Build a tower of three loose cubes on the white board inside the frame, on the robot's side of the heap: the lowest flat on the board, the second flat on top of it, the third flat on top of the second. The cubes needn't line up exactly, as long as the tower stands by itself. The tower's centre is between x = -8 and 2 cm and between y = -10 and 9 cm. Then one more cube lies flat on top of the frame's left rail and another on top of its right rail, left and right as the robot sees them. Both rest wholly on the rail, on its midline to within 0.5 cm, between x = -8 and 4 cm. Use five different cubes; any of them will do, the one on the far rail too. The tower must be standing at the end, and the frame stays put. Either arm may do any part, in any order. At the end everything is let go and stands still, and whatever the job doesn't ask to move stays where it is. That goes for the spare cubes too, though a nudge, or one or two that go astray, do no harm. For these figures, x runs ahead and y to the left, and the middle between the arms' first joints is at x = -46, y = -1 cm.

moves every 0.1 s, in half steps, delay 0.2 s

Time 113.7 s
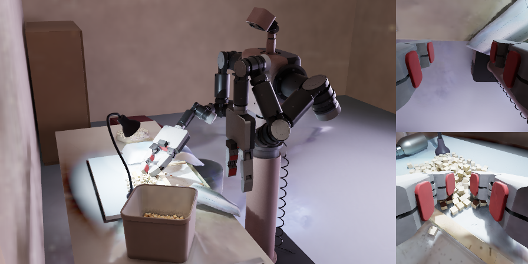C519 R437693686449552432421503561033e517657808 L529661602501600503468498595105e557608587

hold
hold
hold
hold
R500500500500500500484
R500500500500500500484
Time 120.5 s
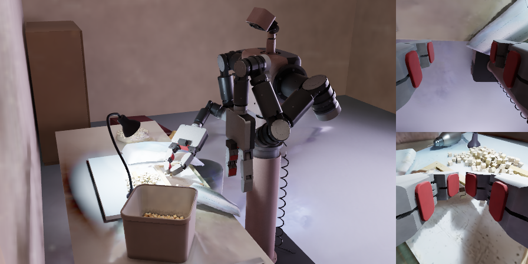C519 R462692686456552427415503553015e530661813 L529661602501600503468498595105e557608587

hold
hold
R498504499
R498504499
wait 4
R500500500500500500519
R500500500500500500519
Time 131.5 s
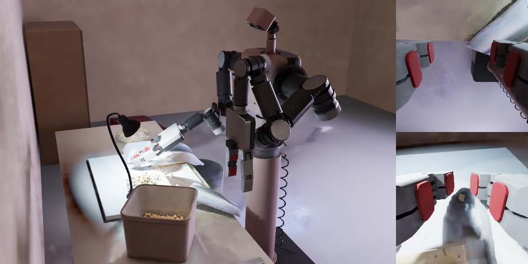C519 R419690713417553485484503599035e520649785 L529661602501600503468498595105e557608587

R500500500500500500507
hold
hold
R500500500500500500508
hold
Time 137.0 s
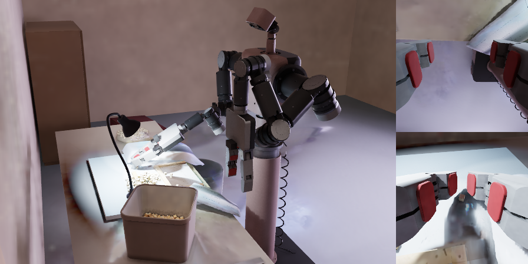C519 R419690713417553485484503599029e520649785 L529661602501600503468498595105e557608587

hold
R500500500500500500508
hold
hold
R500502500500500500509
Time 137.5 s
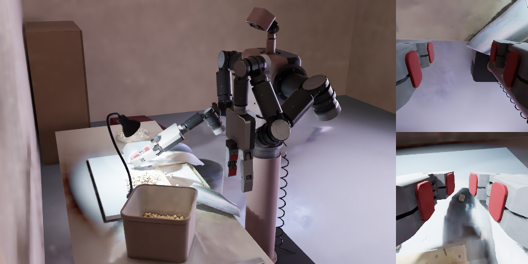C519 R419690713417553485484503599028e520649785 L529661602501600503468498595105e557608587

hold
hold
R500500500500500500508
hold
hold
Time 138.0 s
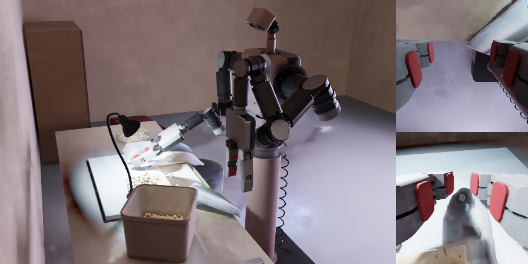C519 R419690713417553485484503599033e520649785 L529661602501600503468498595105e557608587

R504508499500502500508e499498496
R511524499500508500500e499490485
R513534505500514500500e498482476
R509522503500510500500e497484478
R504508501e499492489
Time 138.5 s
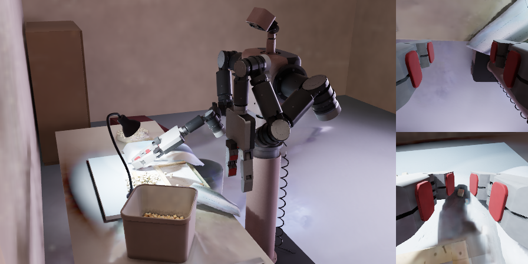C519 R420694713416553489489503599033e520648783 L529661602501600503468498595105e557608587

R502502501500502500508
hold
hold
hold
hold
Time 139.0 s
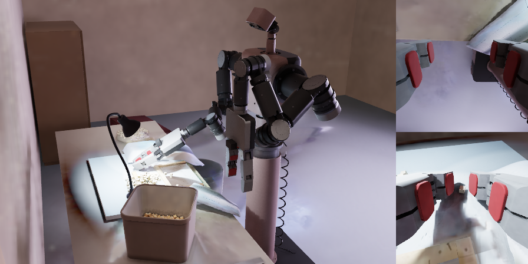C519 R421695713415553491492503600032e520646781 L529661602501600503468498595105e557608587

hold
hold
R500500500500500500484
R500502500500500500484
hold
hold
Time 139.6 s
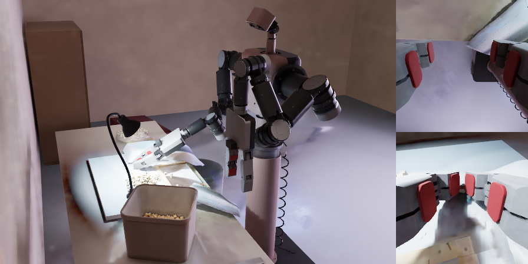C519 R421695713415553492492503600015e520646781 L529661602501600503468498595105e557608587

hold
hold
hold
hold
hold
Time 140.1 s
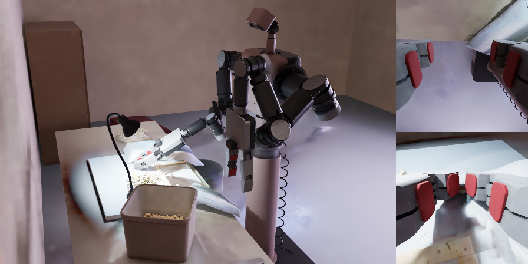C519 R421695713415553492492503600015e520646781 L529661602501600503468498595105e557608587

hold
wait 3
R501488498
R500478500
R500484500
R501496498
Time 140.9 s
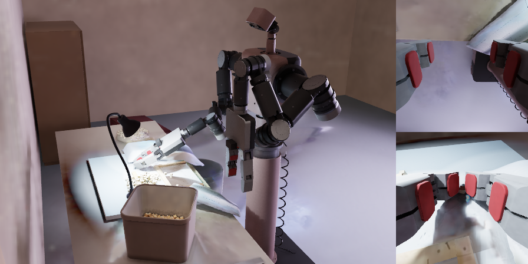C519 R421694714416553492492503600015e520646781 L529661602501600503468498595105e557608587

hold
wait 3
R510494501500492500500
R522488503500486500500
R515496505500490500500
R516498503500490500500e528522524
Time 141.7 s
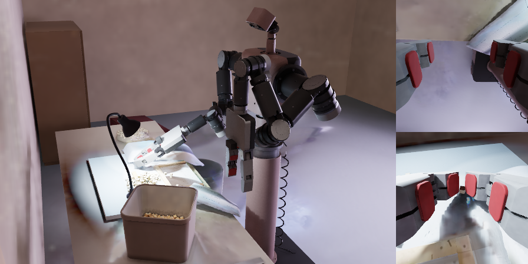C519 R422692713416553489489503599015e521648783 L529661602501600503468498595105e557608587

R522494503500486500500e536528531
R528496505499484497500
R520498505500490500500
R518500504500490500500
R524502504500484500500e538522532
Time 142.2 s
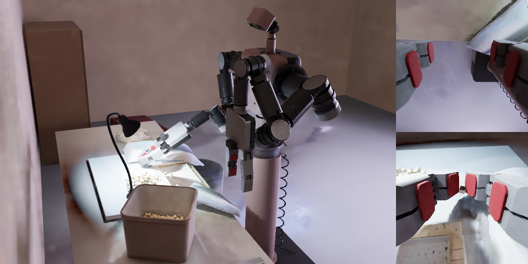C519 R427690714418553479477503597015e527655792 L529661602501600503468498595105e557608587

R528502505500484500500e547522535
R527504507501488498500
R526502505500486500500
R524502504500486500500e536512531
R522504503500486500500e543510521
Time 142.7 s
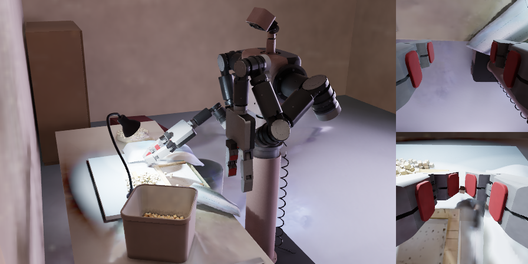C519 R434689715421553469465503594015e533659799 L529661602501600503468498595105e557608587

R520502503498488499500
R519504506501490498500
R511502504e528502503
R510500501500496500500e537500496
R514504503
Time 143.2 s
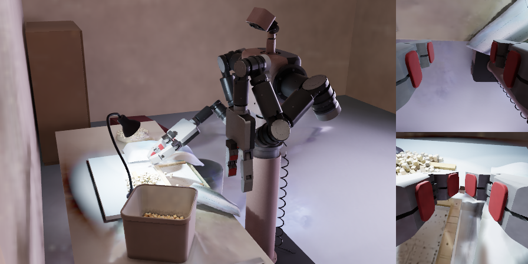C519 R439690716425553460454503589015e539661806 L529661602501600503468498595105e557608587

R514504503500496500500
R513500500
R510500501500496500500e528498499
R508502501e530498498
R509504503498498499500
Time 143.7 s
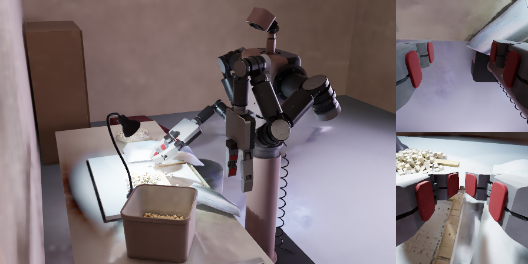C519 R442690716427553457451503587015e544662807 L529661602501600503468498595105e557608587

R508502501
R508500501500496500500
R504500499e518496491
R504500501e524494487
R506502502
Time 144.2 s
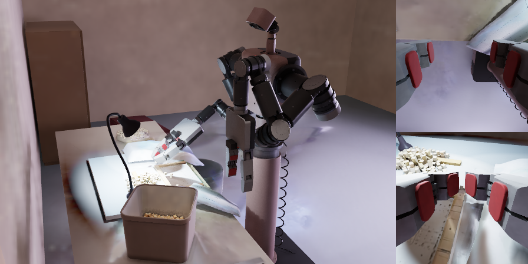C519 R444690716428552455449503586015e548662808 L529661602501600503468498595105e557608587

R504502501
R504500499
R506500500
R506500500
R504500499e513496492
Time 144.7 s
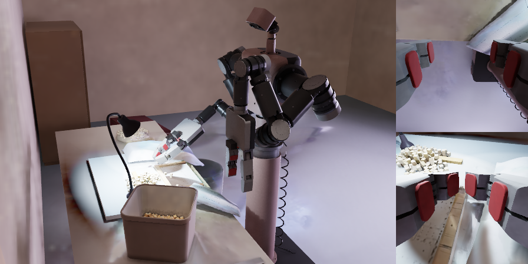C519 R445690716428553455448503586015e552661807 L529661602501600503468498595105e557608587

R504500501e514496490
R506502502
R506502500
R504500499
R504500501
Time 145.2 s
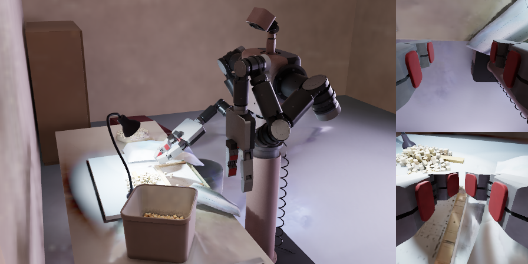C519 R447690716428553455448503586015e554661807 L529661602501600503468498595105e557608587

hold
hold
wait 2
R502506501e505498498
R508518501e516496501
R510522501e518496504
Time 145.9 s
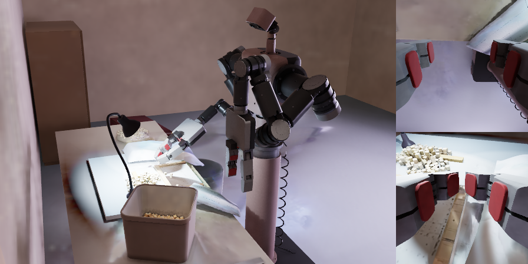C519 R447690717428552455448503586015e555660807 L529661602501600503468498595105e557608587

R508514503e508498501
R502504501
hold
hold
hold
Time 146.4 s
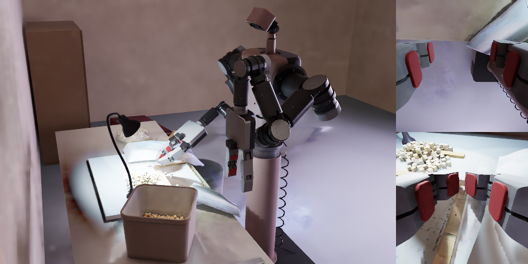C519 R448693717428552455448503586015e558660808 L529661602501600503468498595105e557608587

R500500500500500500520
R500500500500500500520
R500500500500500500506
hold
hold
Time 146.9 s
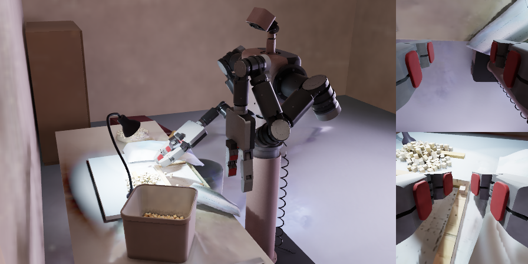C519 R448693717428552455448503586034e558660808 L529661602501600503468498595105e557608587

R500500500500500500508
hold
hold
R500500500500500500507
hold
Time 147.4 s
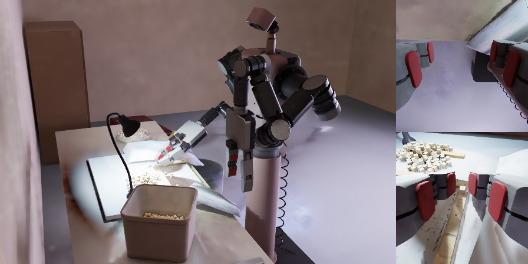C519 R448693717428552455448503586031e558660808 L529661602501600503468498595105e557608587

hold
R500500500500500500506
hold
hold
R500500500500500500505
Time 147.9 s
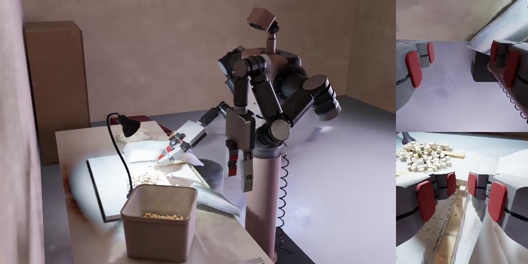C519 R448693717428552455448503586029e558660808 L529661602501600503468498595105e557608587

hold
hold
R500500500500500500506
hold
hold
